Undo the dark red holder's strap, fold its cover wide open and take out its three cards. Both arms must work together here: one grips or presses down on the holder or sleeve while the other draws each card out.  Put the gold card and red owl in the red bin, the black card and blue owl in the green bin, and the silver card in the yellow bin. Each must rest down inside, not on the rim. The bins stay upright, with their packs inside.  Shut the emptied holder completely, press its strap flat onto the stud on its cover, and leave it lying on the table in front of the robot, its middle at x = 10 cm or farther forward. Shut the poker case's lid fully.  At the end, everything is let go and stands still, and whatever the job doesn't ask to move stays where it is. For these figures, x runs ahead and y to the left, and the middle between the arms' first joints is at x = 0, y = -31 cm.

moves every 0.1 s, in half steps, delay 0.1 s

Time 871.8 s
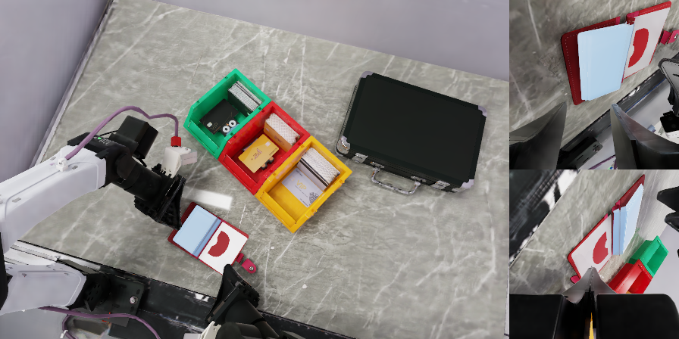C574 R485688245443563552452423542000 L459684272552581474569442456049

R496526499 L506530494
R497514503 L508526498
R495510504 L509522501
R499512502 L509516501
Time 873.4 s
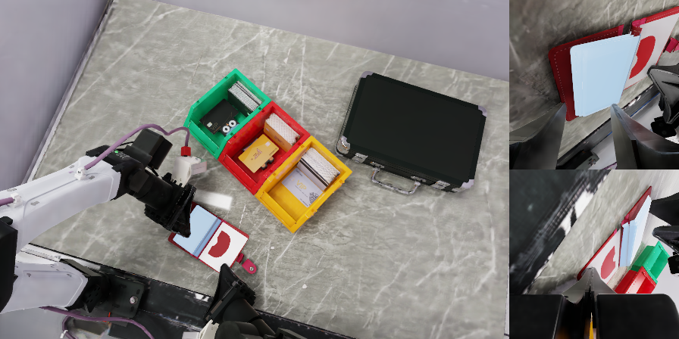C574 R482692246440560553455420540000 L463689268550582474570443457049

R511516496496500493500 L519500492
R511516495496500493500 L517500493
R511514496496500493500 L515500493
R511514495496500493500 L515500493
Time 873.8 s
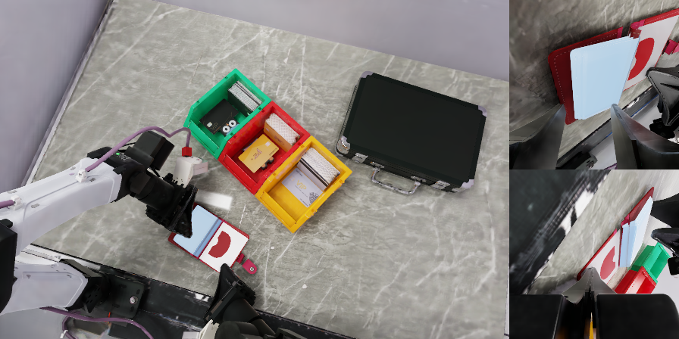C574 R482692246440560553455420540000 L464689268551582474570443457049

R511516495496500493500 L515500493
R511516495496500493500 L515500493
R511514495496500493500 L513500496
R511516495496500493500 L506500500
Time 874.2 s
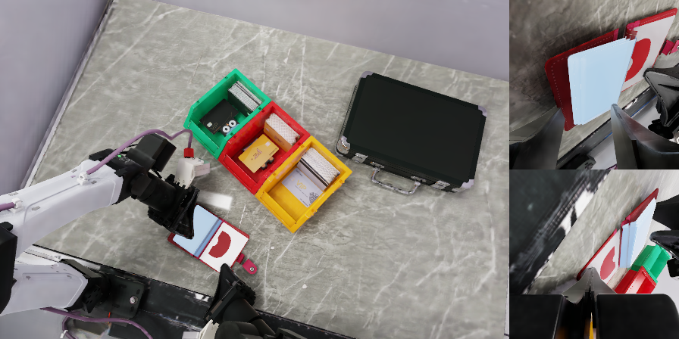C574 R482692246440560553455420540000 L465689267551582474569442457049

R511516495496500493500
R511514495496500493500
R511516496496500493500
R511514495496500493500
R509512495496500495500
R509512495496500495500 L504488501
R509512495496500495500 L508476498
R509512495496500495500 L515462493
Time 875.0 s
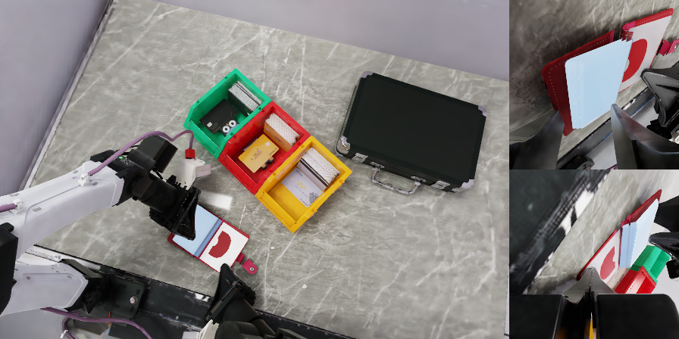C574 R482692246440560553454420540000 L466688266552581474569442457049

R509512495496500495500 L518450490
R509512495496500495500 L522442485
R509512495496500495500 L527438485496498501500
R509512495496500495500 L538438480493498498500
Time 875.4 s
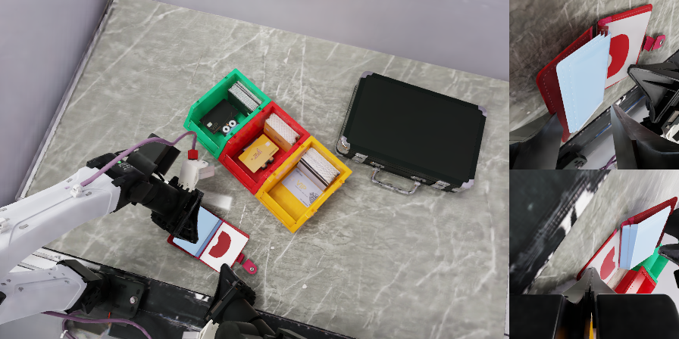C574 R482692246440560553454420540000 L469683264553581475567442455049

R509512495496500495500 L546442473490496495500
R509512495496500495500 L555454466489496493500
R509512495496500495500 L562462462489496493500
R509512495496500495500 L569474466493496492500
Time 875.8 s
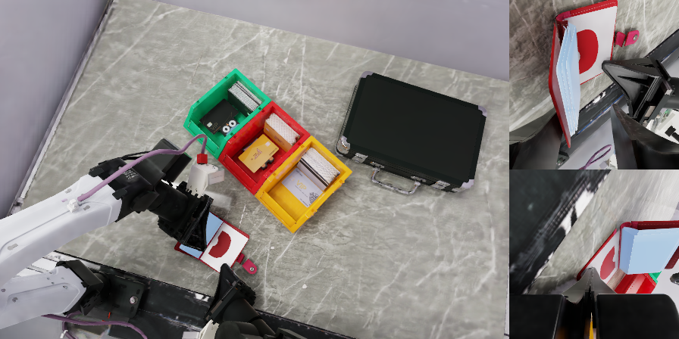C574 R482692246440560553454420540000 L475678259554579472566439456049

R509512495496500495500 L574486469496494493500
R509512495496500495500 L558500484501492496500
R509512495496500495500 L539514496503492503500
R509512495496500495500 L517518509504492505500
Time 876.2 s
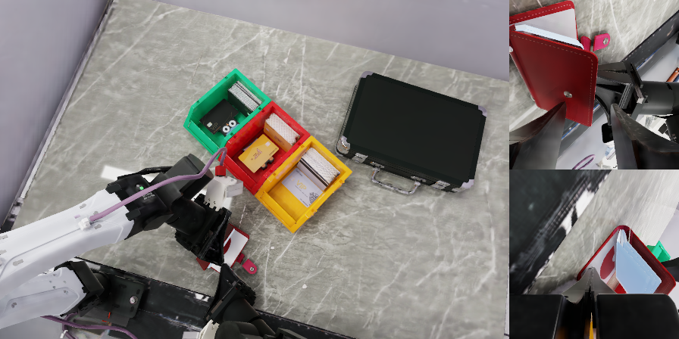C574 R482692246440560553454420540000 L484676253556577469563436456049

R509512495496500495500 L505520511502492508500
R509512495496500495500 L501516510502494508500
R509512495496500495500 L499514509502496508500
R509512495496500495500 L493520512505496509488
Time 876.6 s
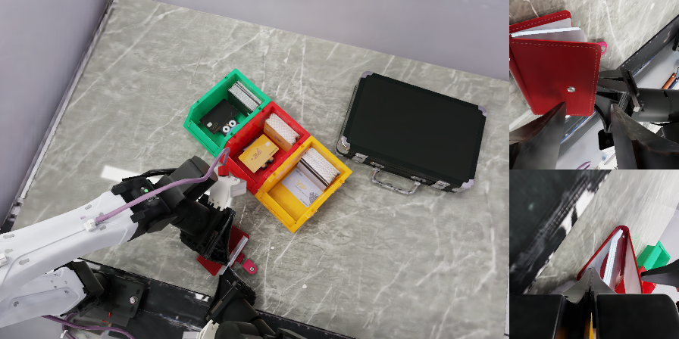C574 R482692246440560553454420540000 L485677253557577471564436458049

R509512495496500495500 L486526515505496509488
R509512495496500495500 L483530518505498509478
R509512495496500495500 L479530519505498509486
R509512495496500495500 L477530522507500508478
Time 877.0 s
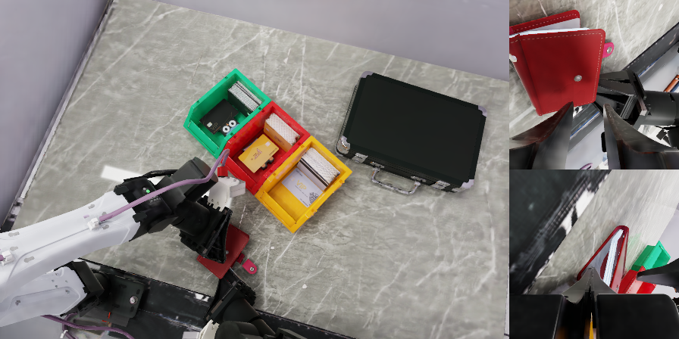C574 R482692246440560553454420540000 L484679253555578471566438458030

R509512495496500495500 L474532525509500508487
R509512495496500495500 L474532523509502508484
R509512495496500495500 L474534525508502506492
R509512495496500495500 L479536521508502506490
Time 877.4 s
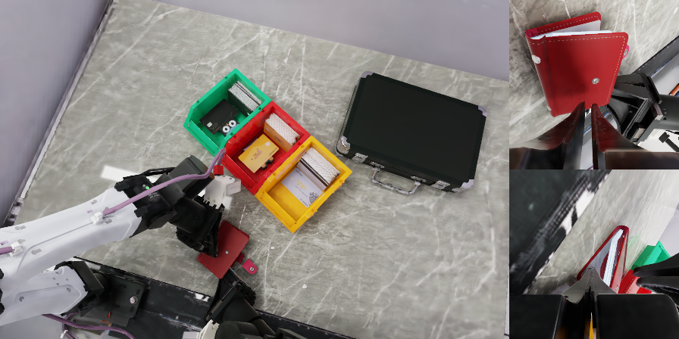C574 R482692246440560553454420540000 L482683255553580472568440458006

R509512495496500495500 L484538517507502504500
R509512495496500495500 L490534514507502502500
R509512495496500495500 L493530512507502502500
R516502491496500495500 L496524514507502502500
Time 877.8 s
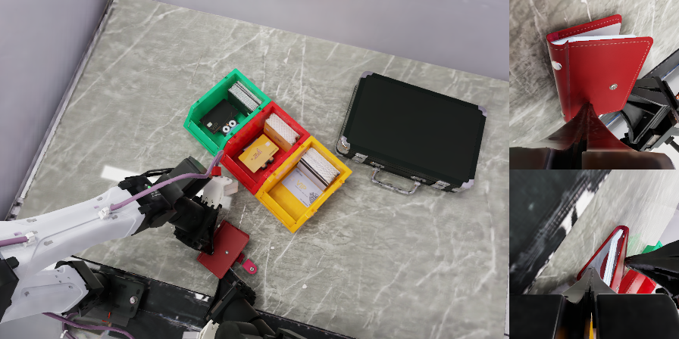C574 R482692246440560553454420540000 L480687256552581473569441458000

R524494484496500495500 L496524514507502502500
R531484478496500495500 L496524514507502502500
R535476477 L493522512507502502500
R529466479 L493518512507502502500
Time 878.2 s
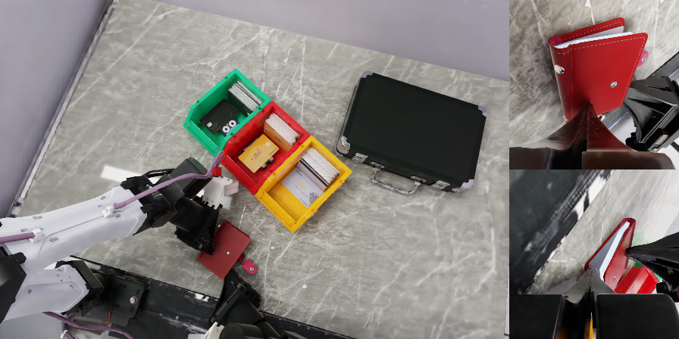C574 R487692244443564552451423541000 L480689256552581473569441458000

R517446482499502504500 L493512511505500503500
R515432487499502504514 L493512511505500503500
R508416493500500508506 L493512511505500503500
R513416502499498509518 L493512511505502503500
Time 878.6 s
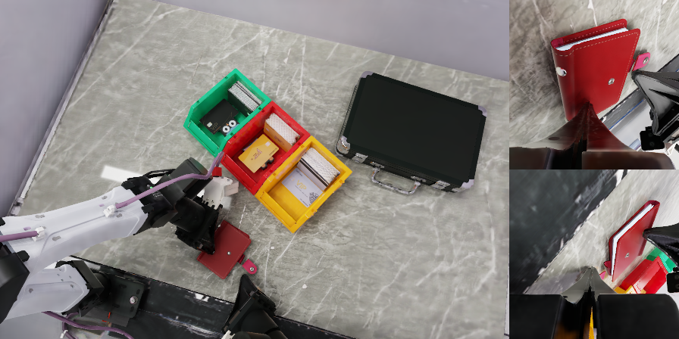C574 R494691240448571549445429544005 L480689256553580473569441458000

R519424509498496507510 L493512511506502505500
R526432515497492505532 L495510510506502505500
R530436522499490502522 L495510510506500505500
R512444519502488506515 L495510510506500505500
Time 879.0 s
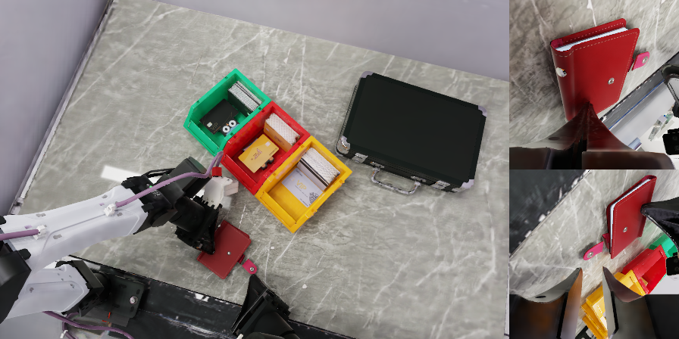C574 R501684239451574545443433548031 L480689256553580472568440458000

R491454513505488509500 L495510510506500505500
R474460510508490512500 L495510510506500505500
R466458512511492515500 L495510510506500505500
R464452519514496517500 L495510510506500505500
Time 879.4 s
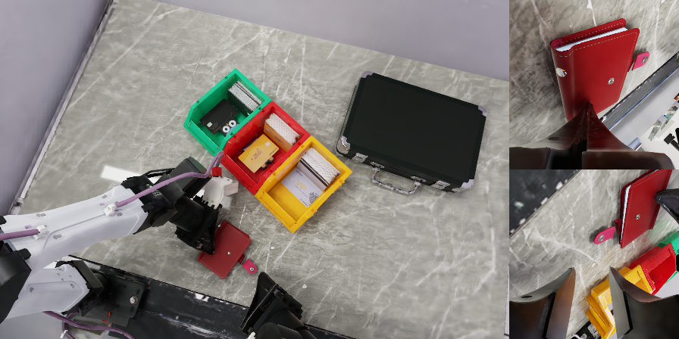C574 R506684239453579540439438549039 L480689256553580472568440458000

R462450520514496519500 L495510510506500505500
R461464522514496519500 L495510510506500505500
R461480524512498519500 L495510510506500505500
R465496523512500517500 L495510510506500505500
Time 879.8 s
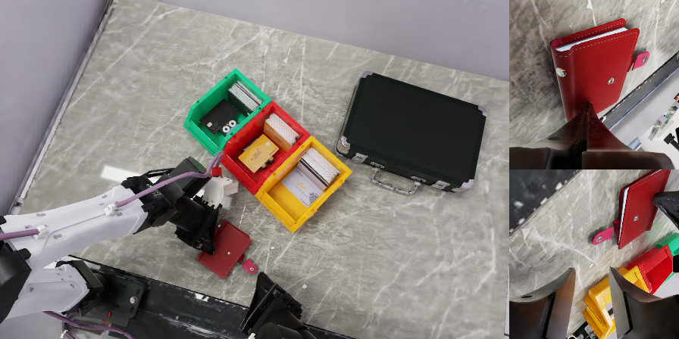C574 R505683239451578540438437547039 L480689256554580472568440458000

R474512518509500514500 L495510510506500505500
R481516514505500511500 L495510510506500506500
R487514512505502509500 L495510510506500506500
R487510512505502509500 L495510510506500505500
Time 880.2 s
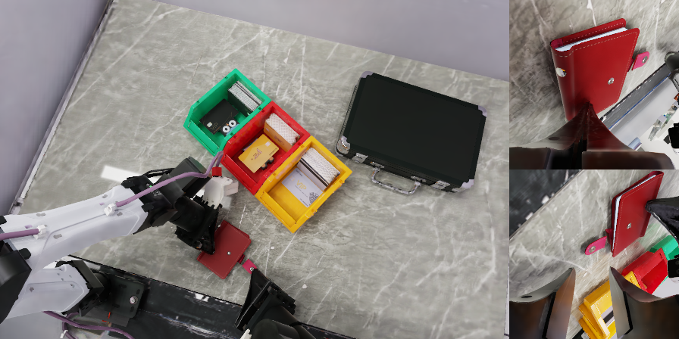C574 R502685241449575541440434545039 L480689256554580472568439458000

R486510510505502509500 L495510510506500505500
R490508509505502509500 L495510510506500506500
R490510509504502507500 L495510510506500506500
R490510509504502507500 L495510510506500506500
